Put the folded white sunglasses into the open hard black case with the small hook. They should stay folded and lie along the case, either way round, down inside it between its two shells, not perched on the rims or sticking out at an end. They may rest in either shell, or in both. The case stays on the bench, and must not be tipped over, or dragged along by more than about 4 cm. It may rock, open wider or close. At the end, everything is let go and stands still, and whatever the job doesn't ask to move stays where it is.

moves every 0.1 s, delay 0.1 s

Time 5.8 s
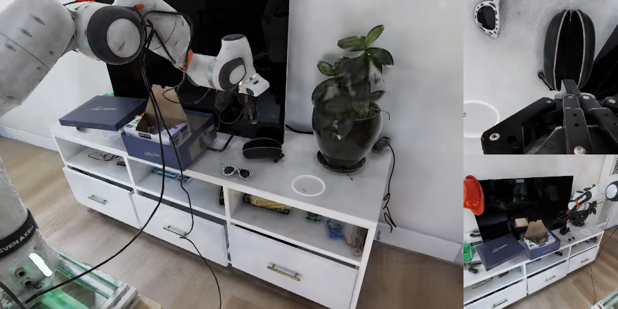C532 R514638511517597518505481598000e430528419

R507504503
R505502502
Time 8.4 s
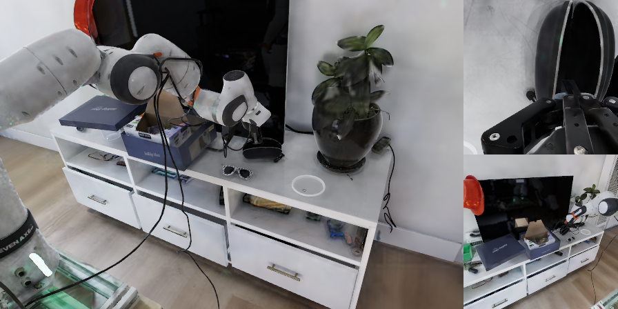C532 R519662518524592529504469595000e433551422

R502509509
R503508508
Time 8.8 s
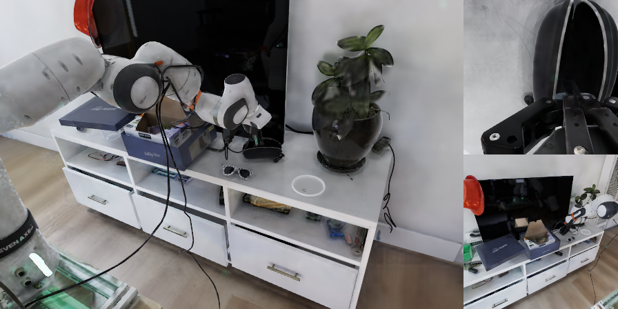C532 R520665520525592529504469595000e433556422

R501507507
R501505506501501499540
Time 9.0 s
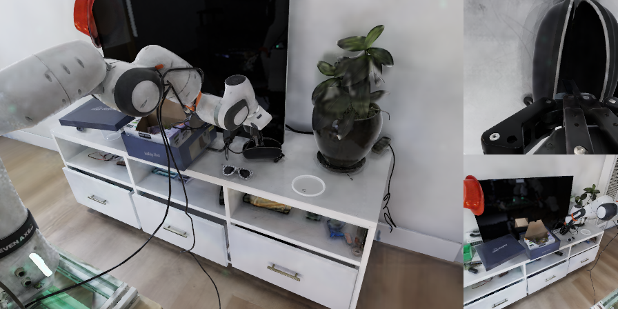C532 R520666520525592529504469595000e433558422

R500503506501501499540
R499501505501501500540
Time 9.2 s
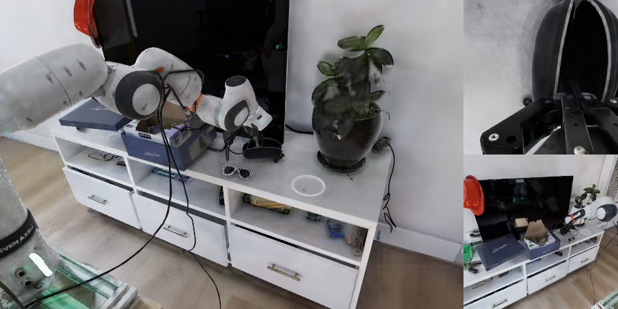C532 R520667520525592530504468595006e433560422

R499500504501501500540
R498500504500500500536
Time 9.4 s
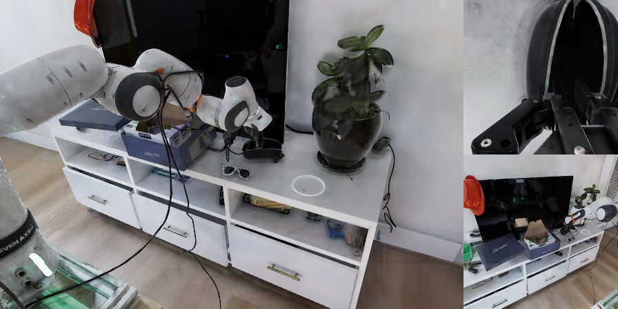C532 R520667521525592530504468595023e432560422

R498500503500500500527
R498500503500500500519
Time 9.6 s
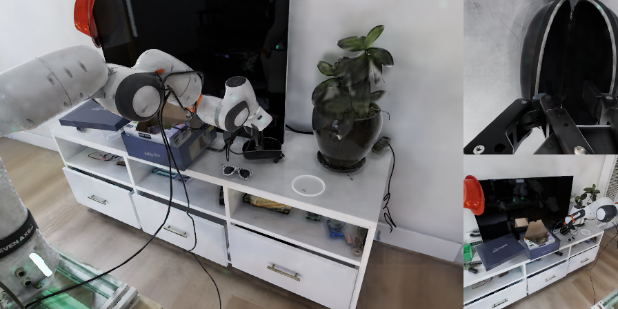C532 R520667521525592530504468595040e432561422

R499500502500500500510
hold
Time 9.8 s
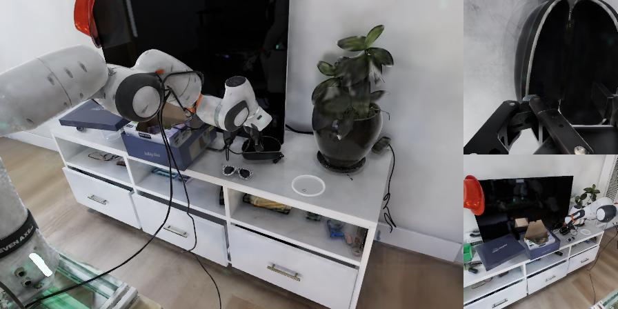C532 R520667521525592530504468595054e432561422

hold
hold
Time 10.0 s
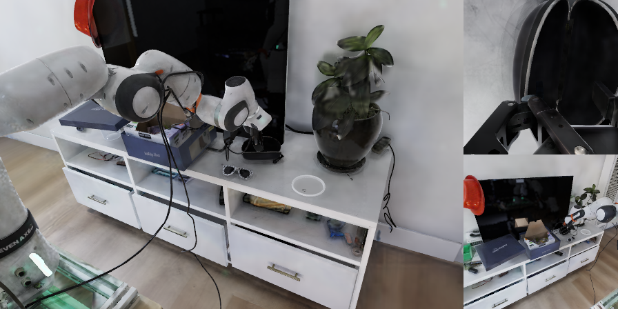C532 R520667522525592530504468595055e432561422

hold
hold
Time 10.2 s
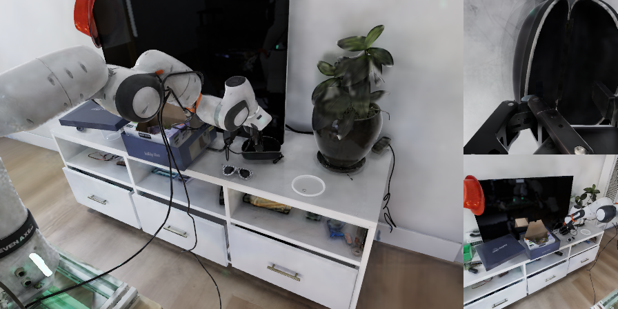C532 R520667522525592530504468595055e432561422

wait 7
R495482493499501500500
R490464487
R480453476494506502500
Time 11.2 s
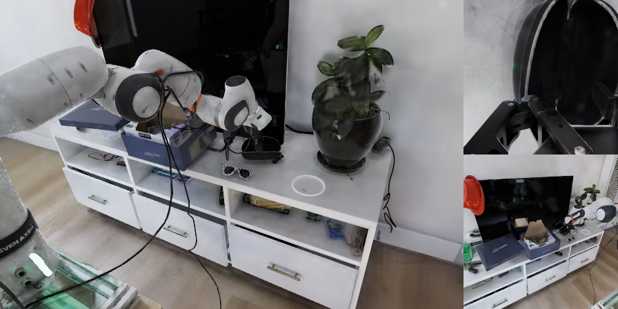C532 R520666522525592530504468595055e432560422

R468448466490510504500
R457462457487512506500
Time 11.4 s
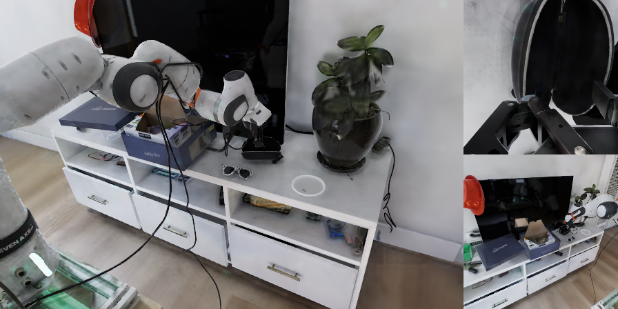C532 R520660521526592529507469595055e431553423

R450479451486512507500
R452492451487510507500
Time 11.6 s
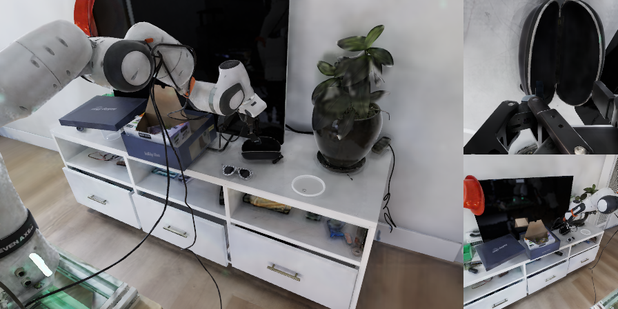C532 R516655518526594522513474596055e429543424

R453501450488510506500
R456503452488510506500
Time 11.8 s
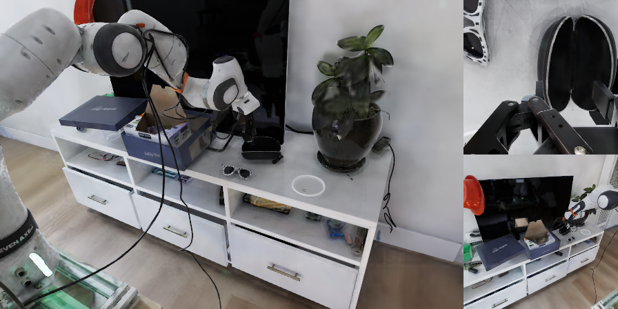C532 R510654513524596515519480596055e426537426

R459502455489510505500
R468498466492507504500
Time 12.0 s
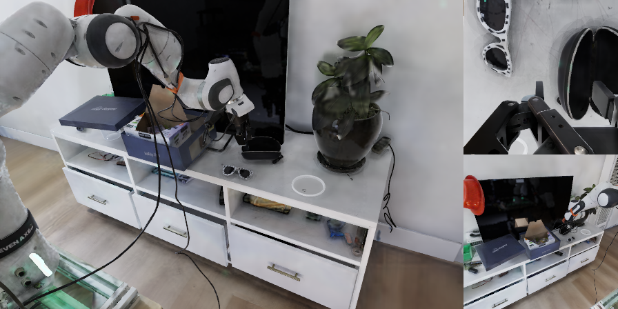C532 R505656508522597508525486596055e423533426

R471496470493507504500
R474496473493507504500
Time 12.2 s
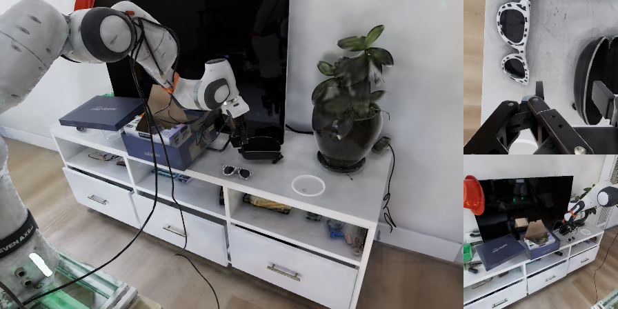C532 R501657504520598504529491595055e421531427

R476496474493506504500
R478496477493506503500
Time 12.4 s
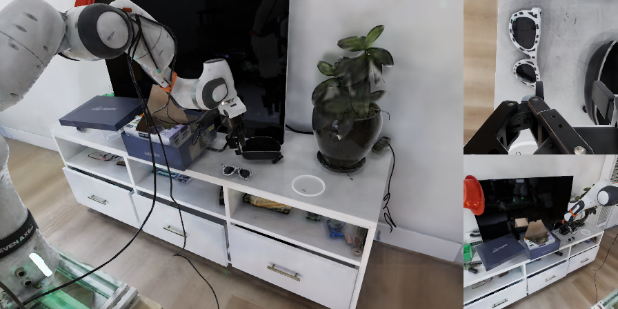C532 R498657501519598500532494594055e420529427

R481496481494504503500
R483496483496503502500
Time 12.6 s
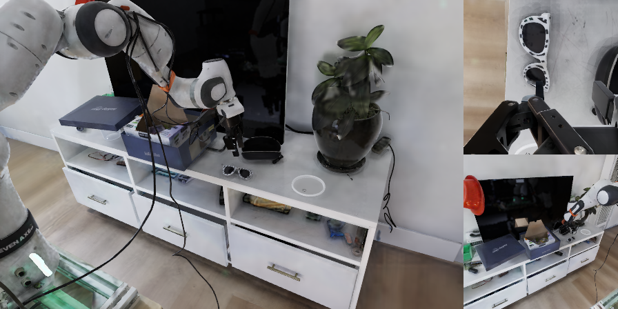C532 R496657499518598496535498594055e419529428

R484496484
R484496483
